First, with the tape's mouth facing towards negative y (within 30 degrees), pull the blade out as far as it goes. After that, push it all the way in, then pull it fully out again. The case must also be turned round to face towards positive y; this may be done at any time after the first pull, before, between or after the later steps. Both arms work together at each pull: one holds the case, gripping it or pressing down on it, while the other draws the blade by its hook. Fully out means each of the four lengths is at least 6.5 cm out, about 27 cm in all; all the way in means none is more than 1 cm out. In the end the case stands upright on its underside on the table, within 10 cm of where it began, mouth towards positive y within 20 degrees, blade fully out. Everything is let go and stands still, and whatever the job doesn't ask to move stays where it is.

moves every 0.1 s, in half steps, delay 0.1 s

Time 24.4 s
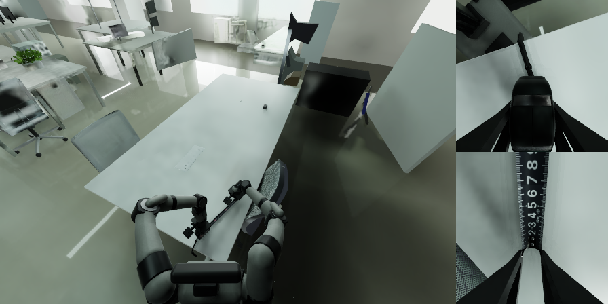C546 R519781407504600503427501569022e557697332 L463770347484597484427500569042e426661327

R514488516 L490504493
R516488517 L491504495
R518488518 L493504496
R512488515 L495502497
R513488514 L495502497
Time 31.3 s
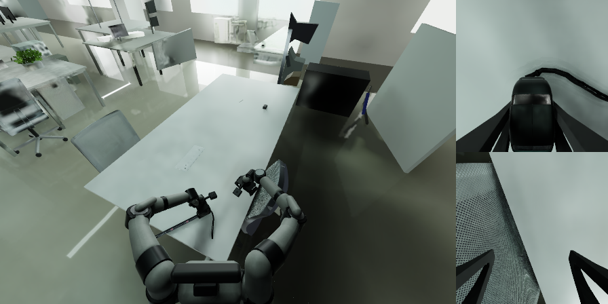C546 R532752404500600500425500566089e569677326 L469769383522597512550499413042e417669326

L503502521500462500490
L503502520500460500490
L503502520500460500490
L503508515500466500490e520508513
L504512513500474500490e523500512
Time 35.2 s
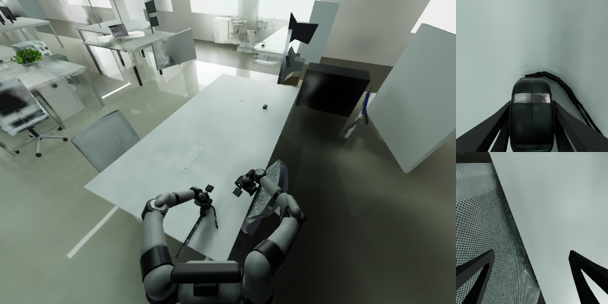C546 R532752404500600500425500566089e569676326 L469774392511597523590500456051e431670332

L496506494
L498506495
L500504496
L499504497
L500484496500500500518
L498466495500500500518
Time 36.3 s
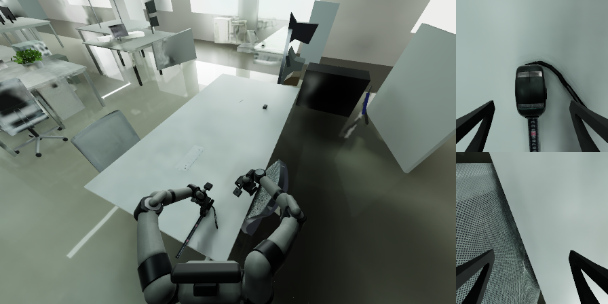C546 R532752404500600500425500566089e569676326 L468761389514596524587500451089e430658327

L493460501
L495482497
L497496492
L499502493
L498502495
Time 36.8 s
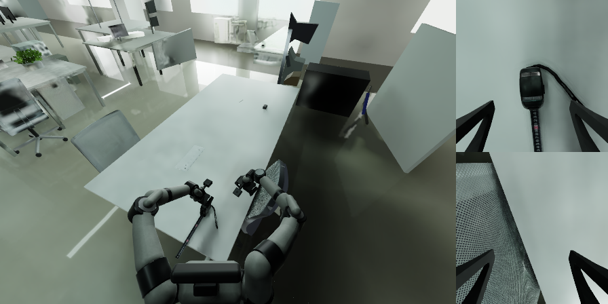C546 R532752404500600500425500566089e569676326 L468753390515595527586501448089e428652324

L498502495
L498502495
L500502496
hold
hold
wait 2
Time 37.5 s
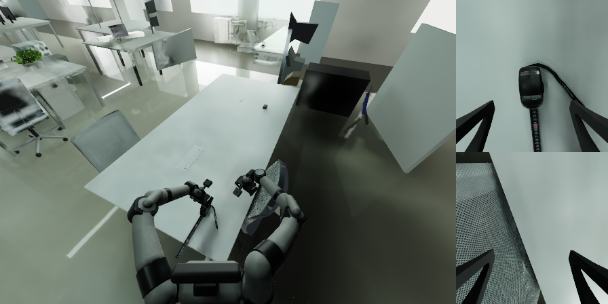C546 R532752404500600500425500566089e569676326 L468754389515595526586500448089e428652324

hold
hold
hold
hold
hold
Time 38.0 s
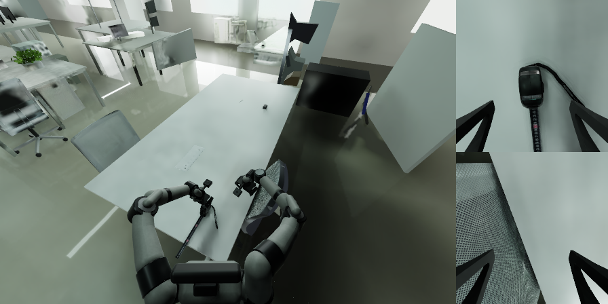C546 R532752404500600500425500566089e569676326 L468754389515595526586500448089e428652324

hold
hold
hold
hold
hold
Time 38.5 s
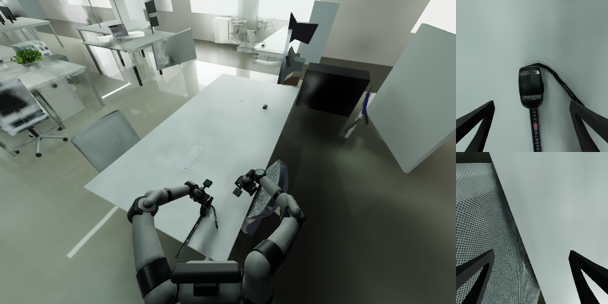C546 R532752404500600500425500566089e569676326 L468754389515595526586500448089e428652324

done
